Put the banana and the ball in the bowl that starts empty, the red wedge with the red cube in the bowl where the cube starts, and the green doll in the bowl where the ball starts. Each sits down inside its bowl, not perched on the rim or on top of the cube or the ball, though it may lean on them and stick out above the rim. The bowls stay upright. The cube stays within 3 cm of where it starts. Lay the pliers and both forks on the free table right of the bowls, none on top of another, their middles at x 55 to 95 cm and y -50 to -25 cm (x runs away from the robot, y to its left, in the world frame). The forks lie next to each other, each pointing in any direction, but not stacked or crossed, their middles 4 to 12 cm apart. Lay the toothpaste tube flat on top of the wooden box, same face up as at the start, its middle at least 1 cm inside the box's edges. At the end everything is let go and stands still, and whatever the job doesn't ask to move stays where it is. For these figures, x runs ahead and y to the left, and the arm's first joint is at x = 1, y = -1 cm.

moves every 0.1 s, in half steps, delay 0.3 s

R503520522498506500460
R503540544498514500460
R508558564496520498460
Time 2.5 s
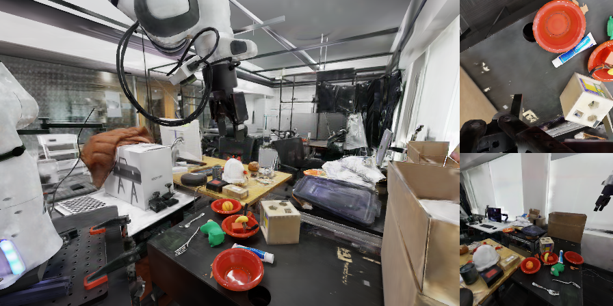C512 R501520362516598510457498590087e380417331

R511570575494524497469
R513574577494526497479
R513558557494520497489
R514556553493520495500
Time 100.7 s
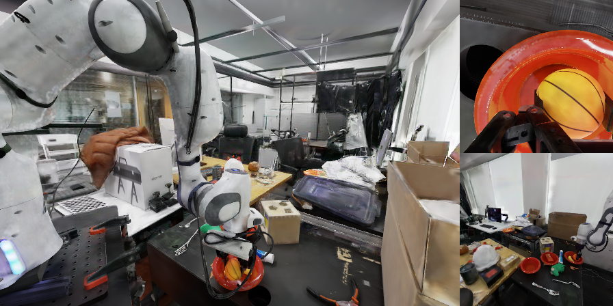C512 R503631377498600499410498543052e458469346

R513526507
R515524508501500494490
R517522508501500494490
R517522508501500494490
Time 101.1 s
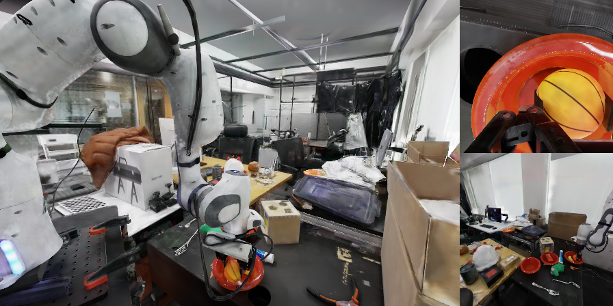C512 R503632376497600499410498543052e458470346

R513520508
R509516507
R506510503
R504502502
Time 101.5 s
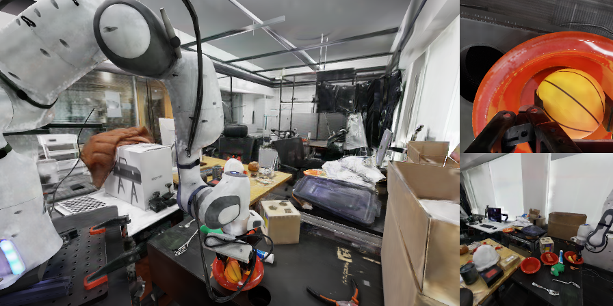C512 R504633377499600499409499542052e459471347

R504498500
R502496498
R498496498
R496496498
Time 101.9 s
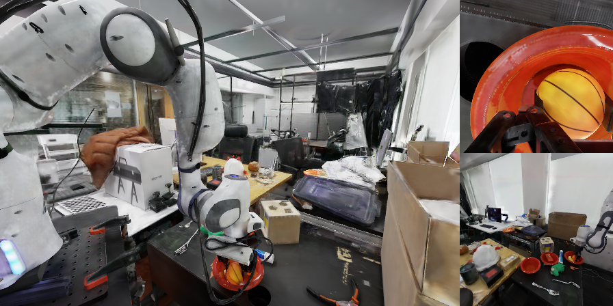C512 R505636378500600500410500543052e459473349

R496496498
R496496498
R496496498
R496496498
R496496498
R496496498
R496496498
R496496498
R496496498
R496496498
R498496498
R498496498
R500496498
R500496498500500500517
R500498498500500500517
R500498500500500500517
R500500500500500500510
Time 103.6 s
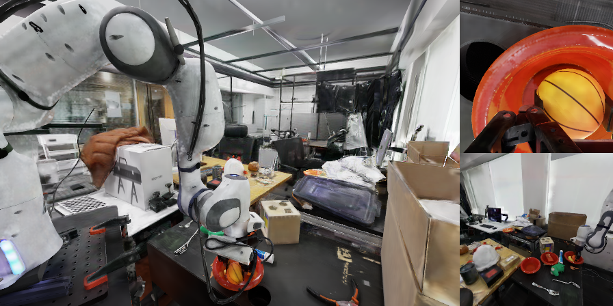C512 R505635378500600499410500543052e459473349

hold
hold
hold
hold
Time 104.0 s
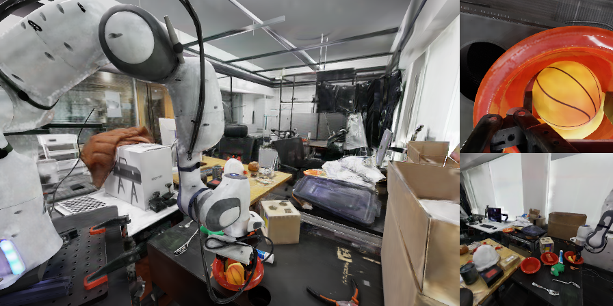C512 R505635377500600499410501543069e459472349

R500482500
R500462500
R497426506500496498500
R491398511499490494500
R474400531495482491500
R458412549490476485500
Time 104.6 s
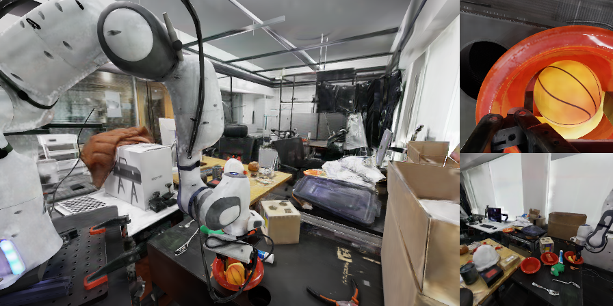C512 R505633377501600500410501543069e458470349

R451434560490474483500
R446454573487472479519
R447466579487470477519
R460476567489474479515
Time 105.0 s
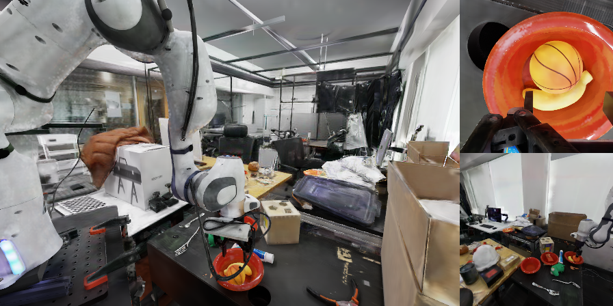C512 R503620381506600498406506535069e453460353

R462482569487472479506
R466484571487468477500
R477488557490472481500
R474494566487470479500
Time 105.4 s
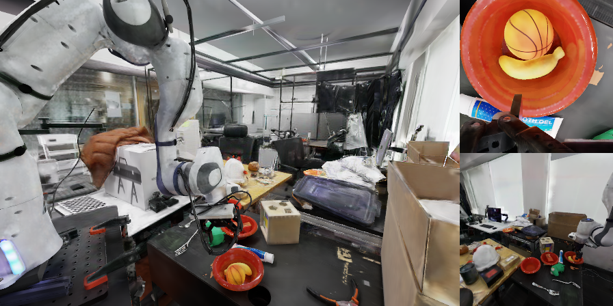C512 R494616393516598493404517520088e442455373

R472502570483468478500
R481506557486474482500
R478510567483472480500
R479512573483468478500
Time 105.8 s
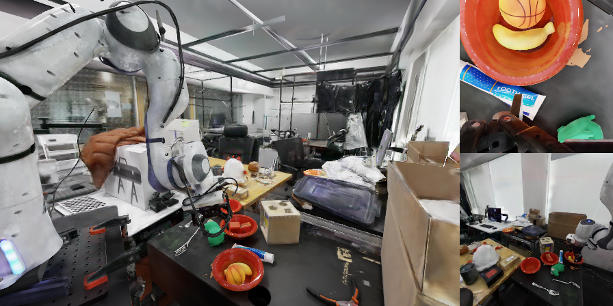C512 R488613402526596490404527504087e428454391

R491510559485474480500
R488510570483472478500
R485512578481470476500
R494510569481476478500
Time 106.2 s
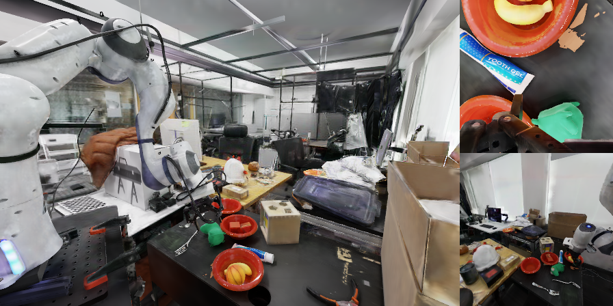C512 R481613411536592486407534488087e412458404

R493512577479474476500
R492514588477474477500
R497514579479476478500
R498516581481478480500
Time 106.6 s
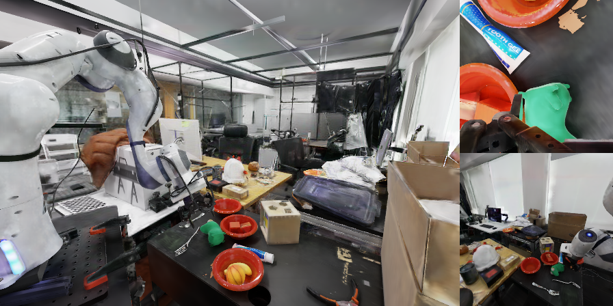C512 R475614419544588484412539473087e397463412

R497518575484480482500
R500520564486484484500
R499522561486486488500
R501524554489490489500
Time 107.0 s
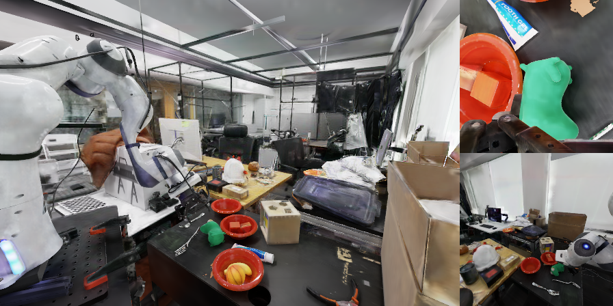C512 R471614428553582481419542459087e387466415

R502524550489490491500
R504522546491492491500
R505522542491492493500
R503522538491492493500
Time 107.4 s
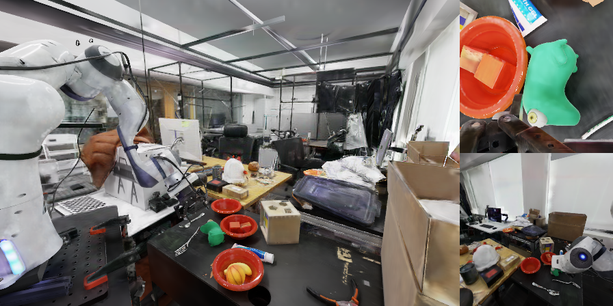C512 R469616434558578479424544452087e383470416

R504522536493492495500
R504522534493492495500
R508522529494494497500
R507522527494494497500
